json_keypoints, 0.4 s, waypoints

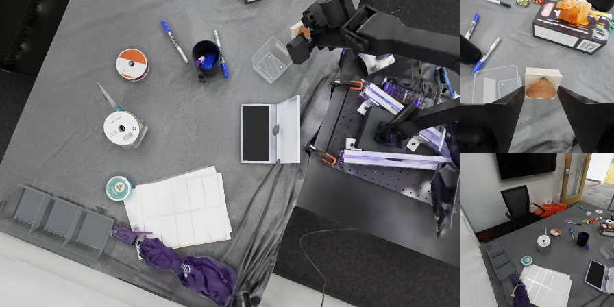R 351 -166 118, 49 -28 -82, -51 -86 -2, 49. Camera 410 268 855, 2 -5 -100, -93 -36 0
{"arm": {"points": [291.9, -132.1, 217.4, 368.6, -136.3, 119.0, 333.4, -195.1, 117.9]}}

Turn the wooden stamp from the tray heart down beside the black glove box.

{"arm": {"points": [224.5, -152.6, 120.2, 326.8, -190.2, 62.2, 293.3, -237.4, 62.6]}}
